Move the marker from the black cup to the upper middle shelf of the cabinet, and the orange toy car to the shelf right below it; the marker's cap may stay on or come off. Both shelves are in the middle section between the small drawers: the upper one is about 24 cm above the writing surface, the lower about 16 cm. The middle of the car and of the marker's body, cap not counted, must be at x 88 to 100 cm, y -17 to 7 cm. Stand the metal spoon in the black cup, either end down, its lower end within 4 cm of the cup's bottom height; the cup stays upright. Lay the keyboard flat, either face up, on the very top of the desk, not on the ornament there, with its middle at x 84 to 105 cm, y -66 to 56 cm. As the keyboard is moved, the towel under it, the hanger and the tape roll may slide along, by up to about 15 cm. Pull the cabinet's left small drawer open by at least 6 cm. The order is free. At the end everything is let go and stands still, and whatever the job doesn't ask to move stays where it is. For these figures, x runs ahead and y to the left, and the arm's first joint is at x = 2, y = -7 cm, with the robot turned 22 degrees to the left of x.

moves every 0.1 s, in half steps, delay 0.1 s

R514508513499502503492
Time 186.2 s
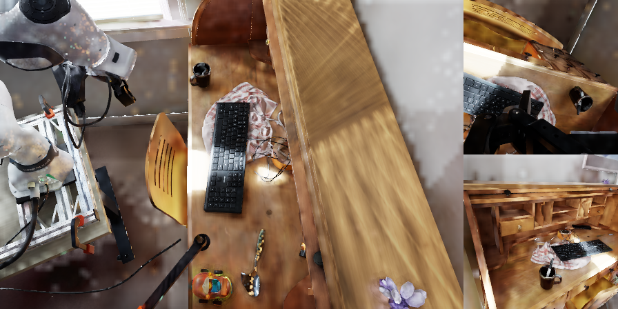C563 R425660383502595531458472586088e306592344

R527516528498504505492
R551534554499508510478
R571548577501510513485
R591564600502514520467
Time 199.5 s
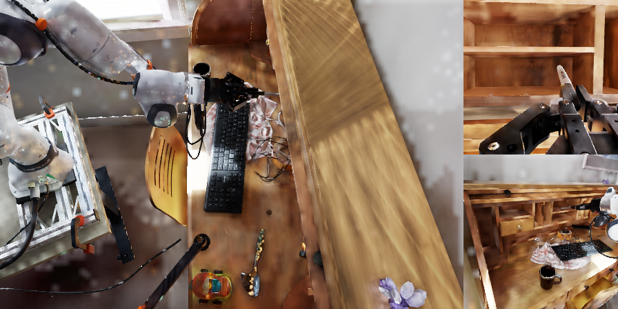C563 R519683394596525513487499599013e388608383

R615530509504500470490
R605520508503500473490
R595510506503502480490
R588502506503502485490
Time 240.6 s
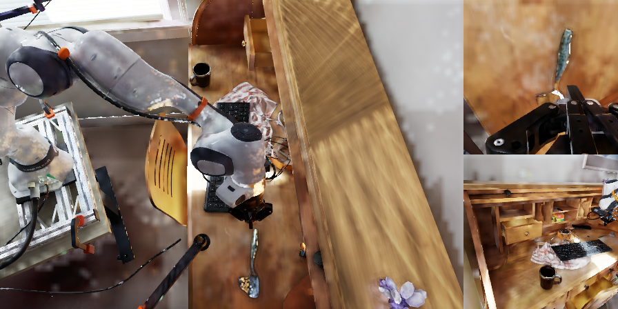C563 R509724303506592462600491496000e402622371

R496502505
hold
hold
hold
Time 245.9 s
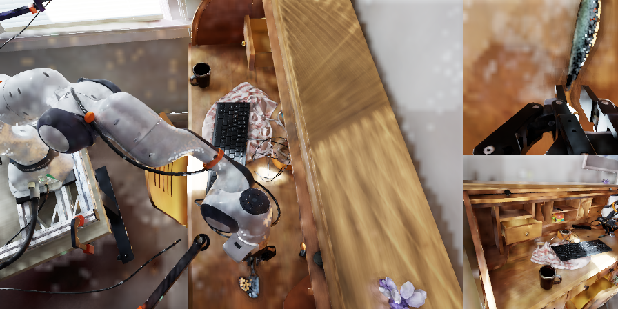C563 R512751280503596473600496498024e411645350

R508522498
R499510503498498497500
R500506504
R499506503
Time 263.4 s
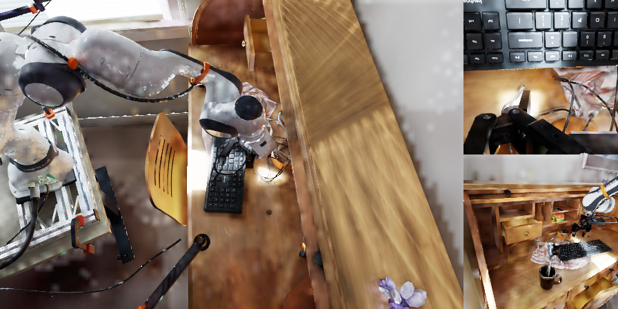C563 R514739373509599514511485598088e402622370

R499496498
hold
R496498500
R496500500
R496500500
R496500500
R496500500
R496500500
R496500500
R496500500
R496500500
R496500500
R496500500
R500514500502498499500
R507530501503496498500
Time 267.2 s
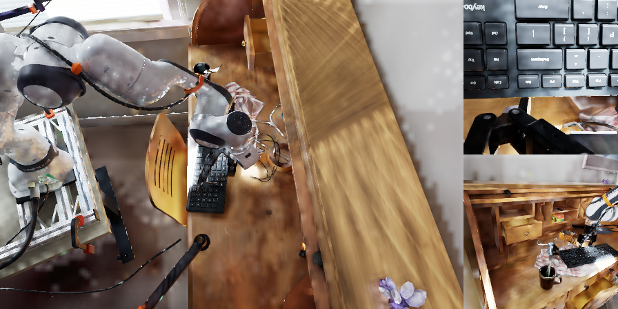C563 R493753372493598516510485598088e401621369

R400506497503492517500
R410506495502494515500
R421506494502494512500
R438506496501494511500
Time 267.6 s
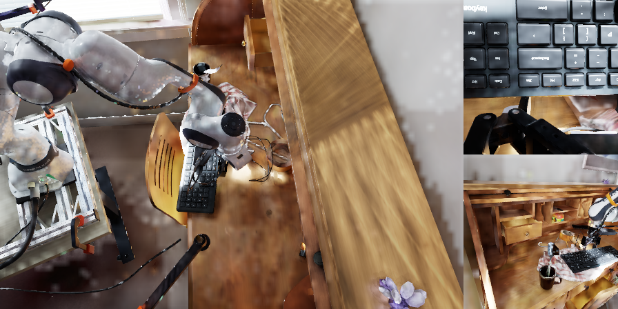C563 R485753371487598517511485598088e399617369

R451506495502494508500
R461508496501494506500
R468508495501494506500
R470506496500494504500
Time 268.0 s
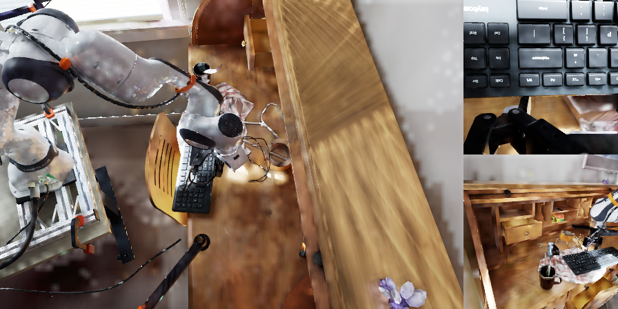C563 R482753371486598517511485598088e398616368

R470506496500494504500
R471506498502494503500
R471506498502494503500
R483500498502498495500
R494494501501502486500
R504482503499504478500
R513468507499508473500
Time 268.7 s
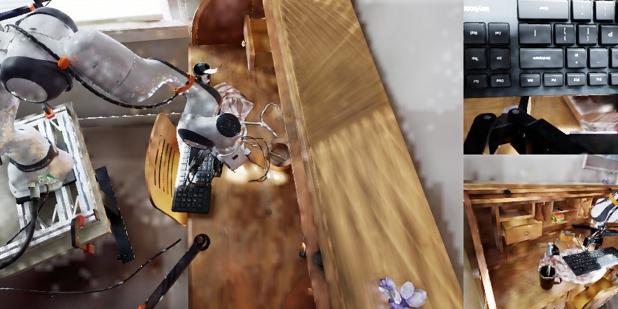C563 R482753371489598516510485598088e397615369

R504440507499508473500
R491416509500506475500
R482406508497512474500
R477404504495518471500
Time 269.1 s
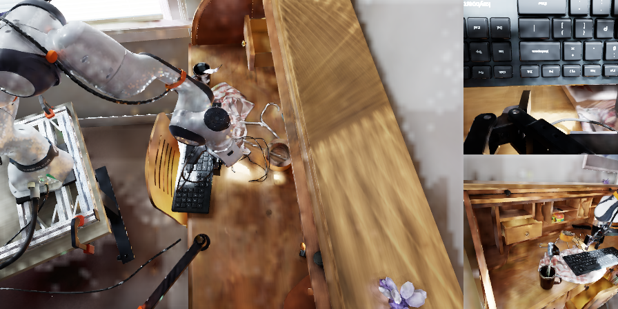C563 R484746371500599514510486599088e391609369

R472426500493528467500
R469448494489534465500
R463464484487548457492
R461470476484558451492
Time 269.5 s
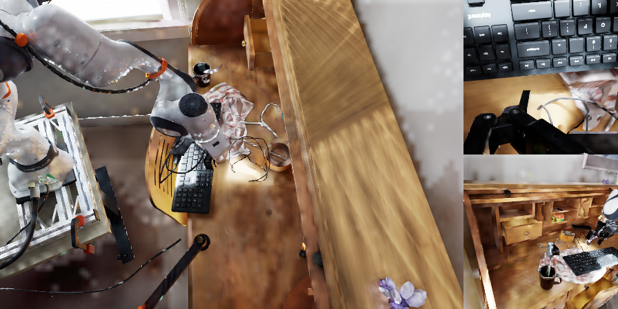C563 R482738370518598507523489597087e382601372

R450472473488566450490
R441470476493572451500
R420468488507576455500
R406464496519578460500
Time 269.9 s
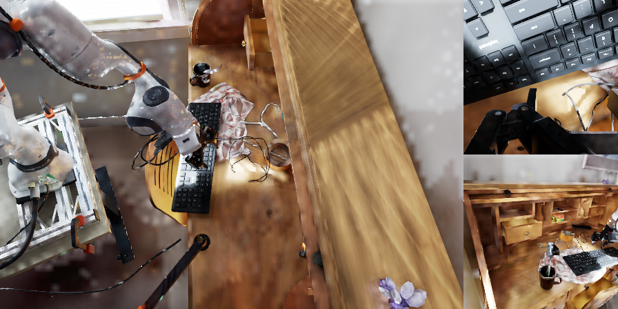C563 R476736366541591490552486584076e376598379

R394468502533578465500
R386470505545578470500
R395484504552576471500
R407496506558574468500
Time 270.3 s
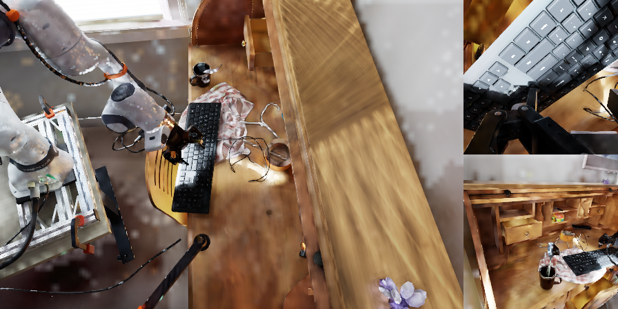C563 R461736368550586488576464555076e372596382

R430514507557568466500
R448532506556564464500
R466540505547556469500
R478544506540548473500
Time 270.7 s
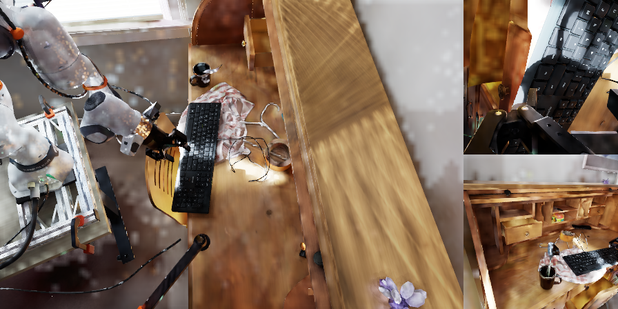C563 R451738369560580493579441516076e377598378

R490538506530536481500e581562505
R497526506523526485500e560548501
R505512502515518494500
R513498499509514500500
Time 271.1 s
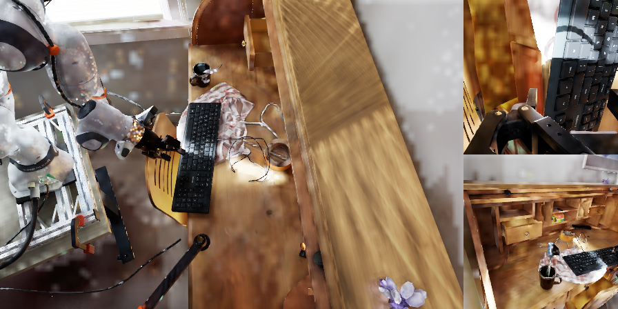C563 R447744371563577494577436496076e385605379

R518490499504510500500
R516488496503508498500
R513486495501506497500
R509486492501506497500
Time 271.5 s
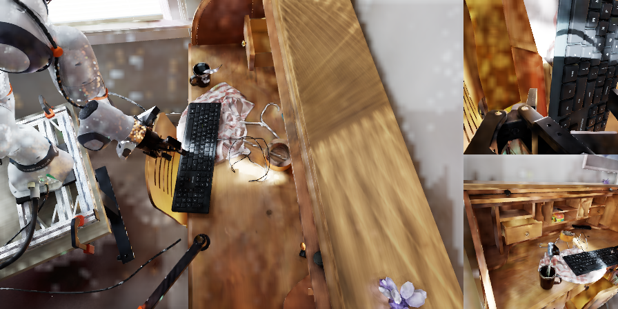C563 R449744372563577494577437493076e386605379

R509486492
R508488493
R506492494
R503494496
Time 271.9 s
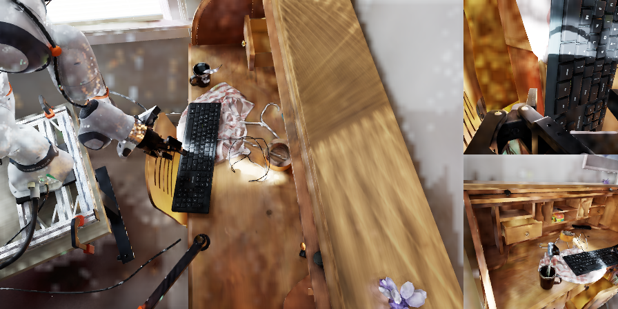C563 R450743371564577493576436491076e386605379

hold
hold
hold
hold
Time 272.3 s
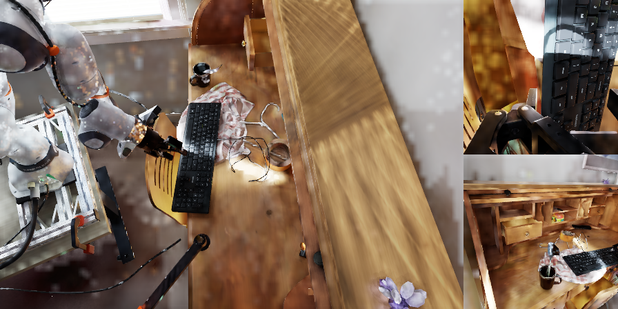C563 R450742371564577493576436491076e386605378

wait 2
R506512499
R517524497
R527534499499498498500
R537544496
R540554498
R543558499
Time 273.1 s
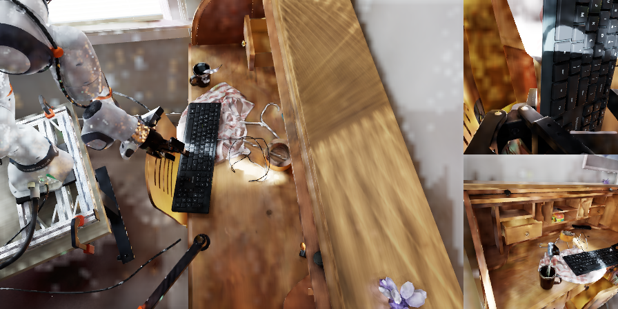C563 R453745370564577492576436490076e388607378

R537554500
R531548503500494500500
R523534503
R516524505
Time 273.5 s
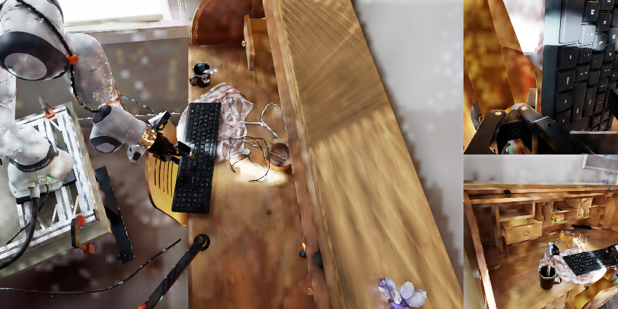C563 R457750370563577492577436490076e392611379

R509518504
R507516505
R505514504
R505514502
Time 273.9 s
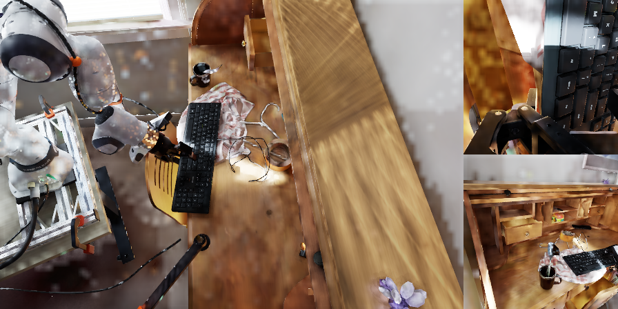C563 R457751370563577493577437491076e394613379

R504508500
R503504498
hold
hold
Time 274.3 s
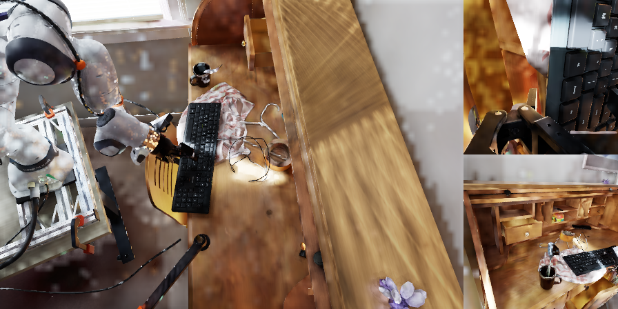C563 R458753370563577493577437493076e395614378

R500496500
R500496500
R499496503
hold
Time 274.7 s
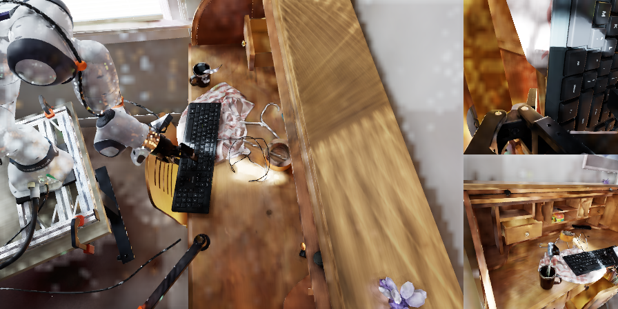C563 R458753370564577493577436493076e395615378

hold
hold
hold
hold
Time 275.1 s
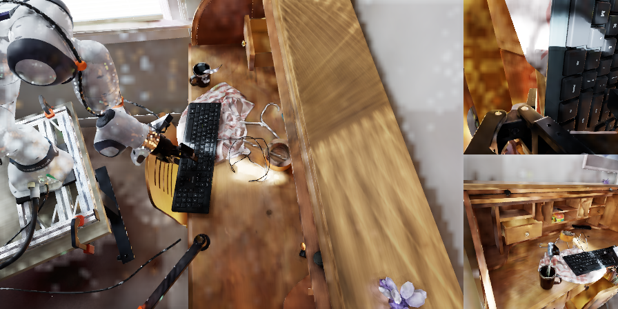C563 R458753370564577493576436492076e395615379

hold
hold
hold
hold
hold
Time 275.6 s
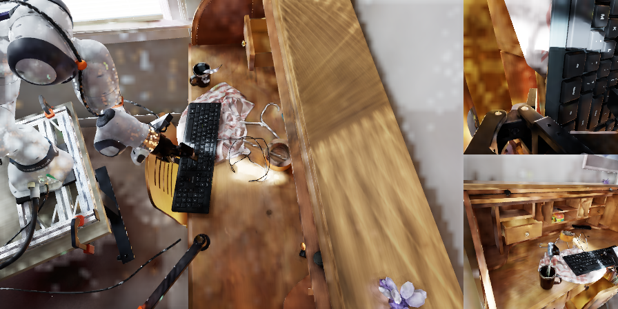C563 R458753370564577494576436492076e395615379

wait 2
R497498499500500500460
R497498499499500498460
R496496497499500498460
R496496497500500496460
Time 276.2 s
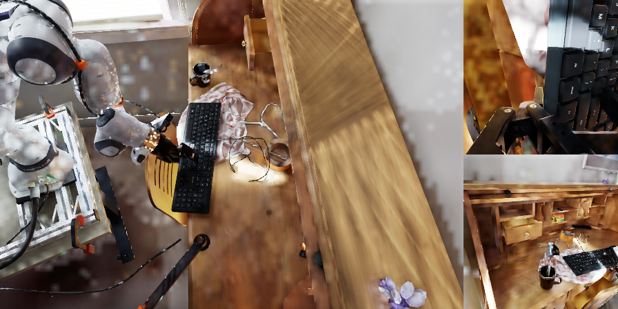C563 R459751370565576493575435492056e395614379

R496502500499500498460
R492512502497500499460
R492516502498500501460
R493518504497500499460
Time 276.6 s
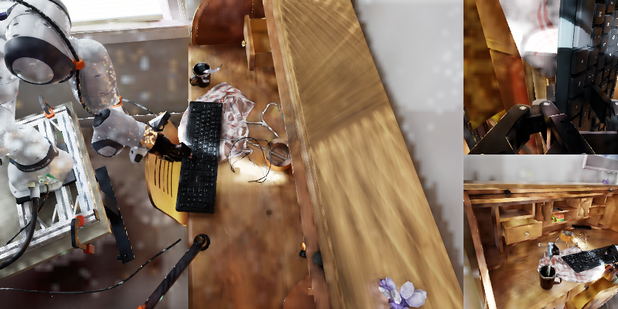C563 R459748370568573493573432492042e394614379

R498502501497500499460
R505486497497500499460
R513468495497500499461
R520448491497500499463
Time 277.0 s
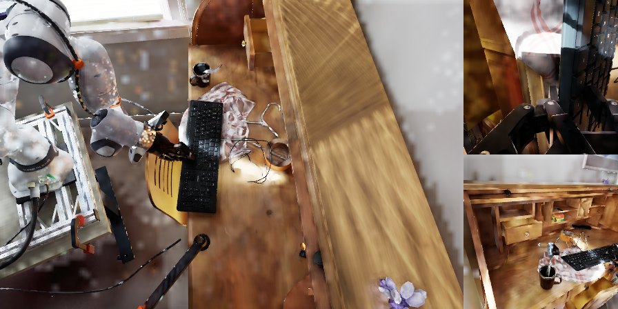C563 R460745369570571493570429491033e393612378

R525436488496498497466
R527430487496496497471
R528422484495494498477
R525414484495492496482
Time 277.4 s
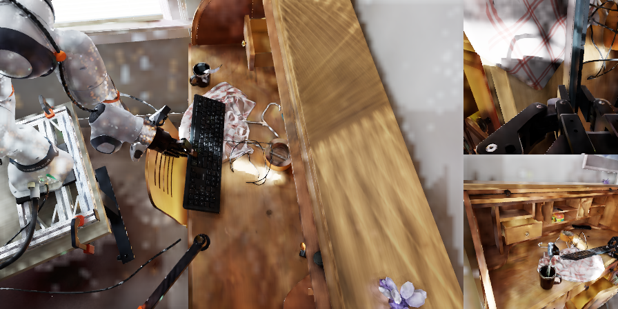C563 R465734368574567493567426491015e387605376

R527396483495490491484
R533376481497490486485
R536350482496490481485
R537334484497490479490
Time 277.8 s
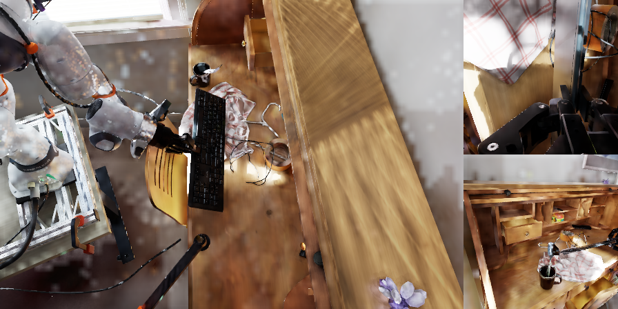C563 R469721366577564495564423493015e377598372

R533318489499492478490
R528310493501492477490
R525306495502494478490
R523304496502494478490
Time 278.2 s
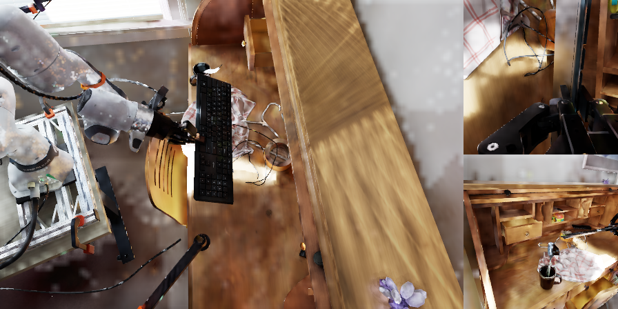C563 R475699366583556498556417493015e361590367

R527306492501494477490
R533306489500496475490
R547310481496498477490
R562314476494500478490
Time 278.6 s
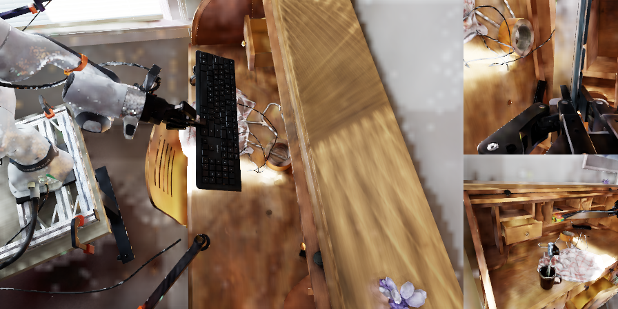C563 R478675366588548501548413492015e344585363

R581318468492502477490
R593324466490504478490
R605334462488506479490
R613344460487508482490
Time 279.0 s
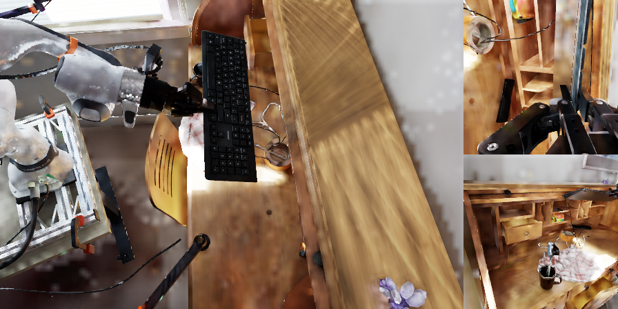C563 R487653362592540499540409493015e337585362

R608362464488508484490
R603378467488508484490
R588406476490506487490
R574428481491506489490
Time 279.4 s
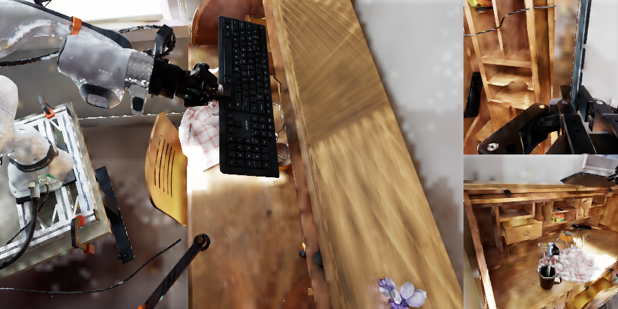C563 R498637358594535495535406496015e339585363

R557450487495504491490
R544464489496504493490
R535470489497502495490
R531474490497502495490
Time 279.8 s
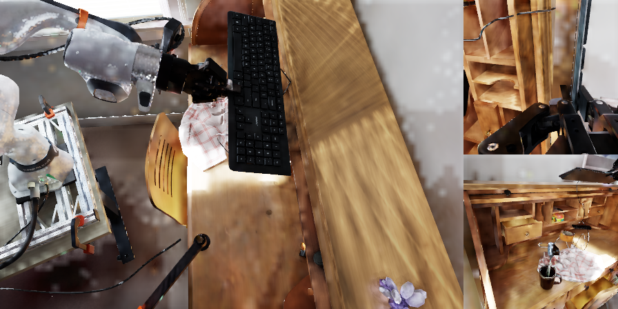C563 R501634357594534494533406496015e341585364

R529474491495502496490
R529474491495502496490
R527476492497502495490
R522482494
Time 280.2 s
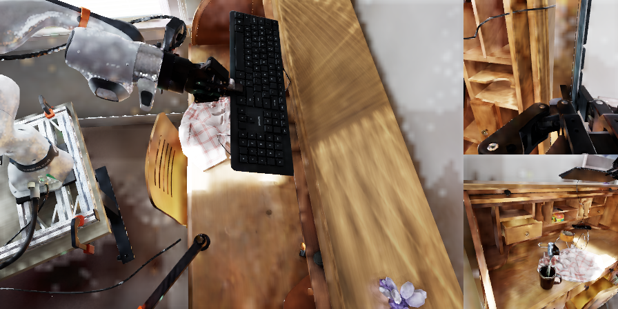C563 R503632356594533493532405497015e343585365

R512490498
R504494500
R498496501
R496498500
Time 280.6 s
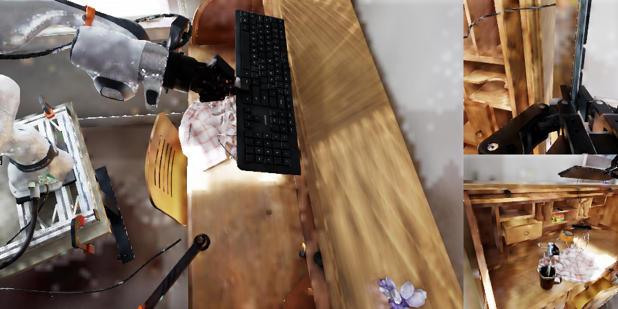C563 R505631356595532492532405497015e345585365

R496498500
R496498500
R496498500
R496498500
R496500500
R496502500
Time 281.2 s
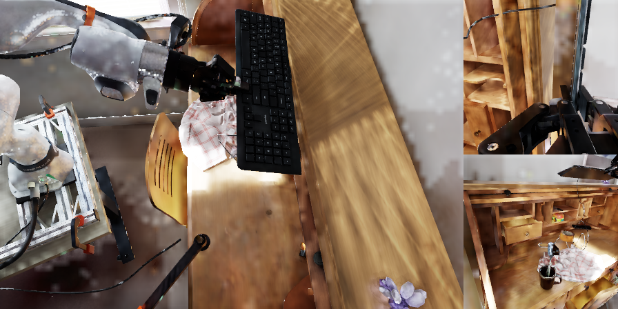C563 R505631356595531492531405497015e345585365

R496502500
R496502500
R496502500
R496502500
R497502502
R497502502
R497502502
R517500497
R538500495
R579498486504500503490
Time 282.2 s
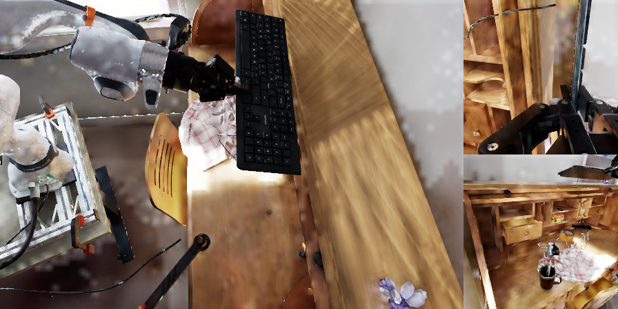C563 R505631356595531492531405497015e346586365

R617496476
R656494463
R679492452504502503490
R685492449
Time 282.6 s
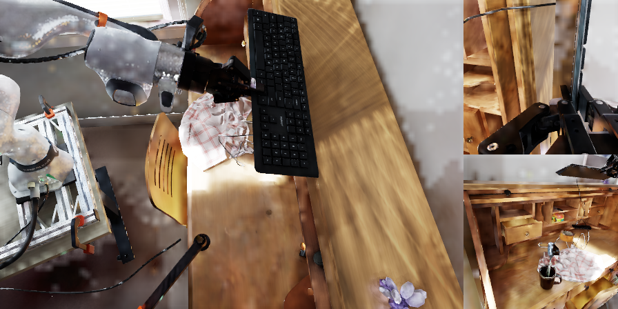C563 R518629353595532493532405497015e356588364

R682494448
R666498460500504500490
R650502469
R632506478499502498490
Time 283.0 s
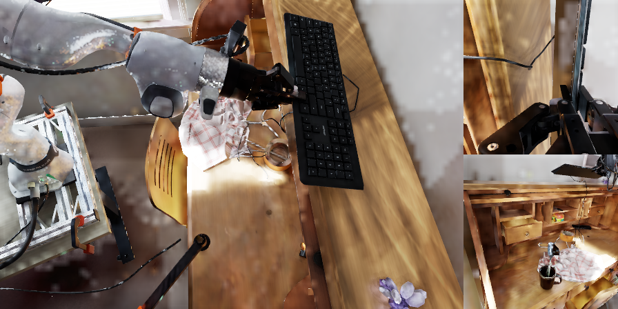C563 R539628346594532491532405496015e372595361

R621510483
R600520485498502497490
R580528487
R559542490498502497490
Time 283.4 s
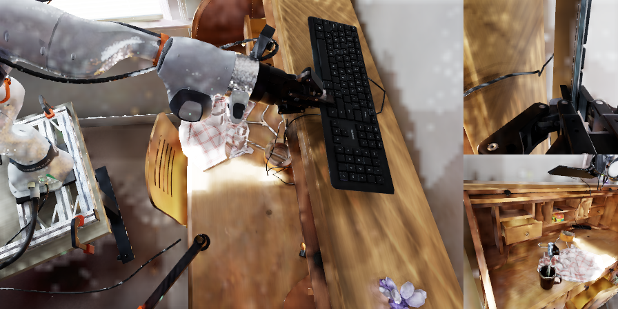C563 R551630345595531491531405496015e383601360

R542552493
R526552497
R515550498
R506534499
